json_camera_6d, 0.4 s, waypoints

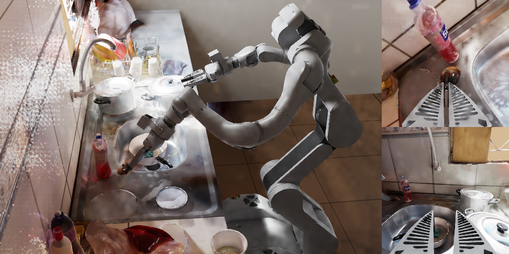R -26 -212 2123, -92 38 -2, -24 -55 80, 47. L -236 153 1817, -62 71 33, 31 -17 93, 7. Camera 1241, 0 -83 -56
{"right": {"position": [-0.026, -0.212, 2.123], "rotation": [-0.298, -0.745, -0.596, -0.241, -0.546, 0.803], "gripper": 0.047}, "left": {"position": [-0.236, 0.153, 1.817], "rotation": [-0.723, -0.681, 0.120, 0.313, -0.167, 0.935], "gripper": 0.007}}

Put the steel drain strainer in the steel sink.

{"right": {"position": [-0.026, -0.212, 2.123], "rotation": [-0.298, -0.745, -0.597, -0.242, -0.546, 0.802], "gripper": 0.046}, "left": {"position": [-0.230, 0.097, 1.928], "rotation": [-0.706, -0.674, 0.217, 0.458, -0.201, 0.866], "gripper": 0.000}}
